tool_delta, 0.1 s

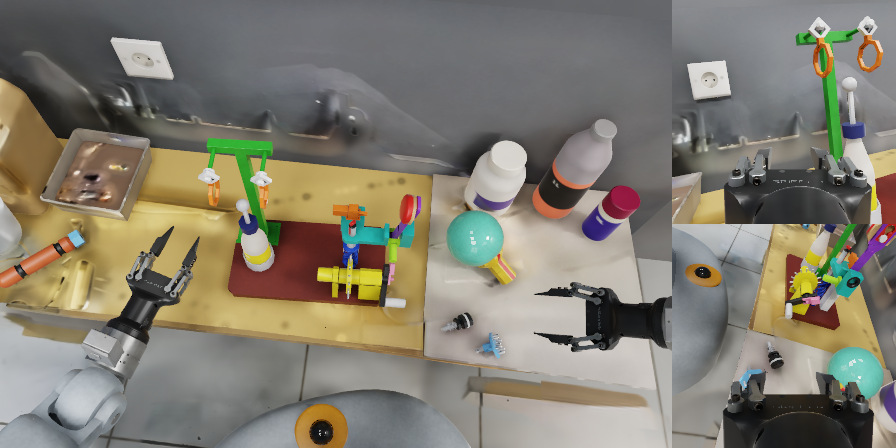R 336 840 269, -66 69 29, 5 -34 94, 61. L -266 829 406, 35 2 94, 93 13 -35, 48. Camera 991, 0 89 46, 100 0 0

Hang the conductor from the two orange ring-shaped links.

R493491505503500494501 L493478497496496503501
